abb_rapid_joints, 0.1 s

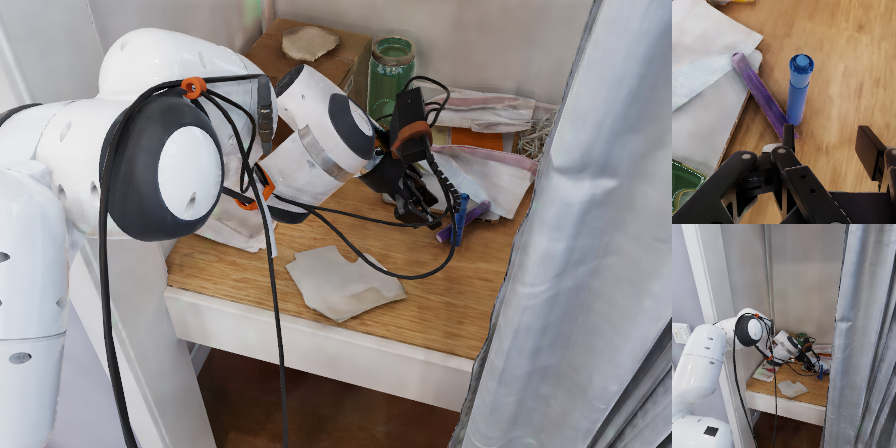R joints 26 49 -23 -90 -41 146 -78, 767 3 99, 37 -56 -74, -83 -56 1, 49. Camera 59 -275 877, 56 37 -74, 55 -83 0
MoveAbsJ [26.5,48.8,-23.4,-89.6,-40.8,145.7,-78.1], vmax, fine, tool0;
g_MoveTo 49.0;

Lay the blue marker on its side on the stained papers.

MoveAbsJ [27.9,52.0,-25.5,-86.9,-43.5,147.2,-76.1], vmax, fine, tool0;
g_MoveTo 48.7;
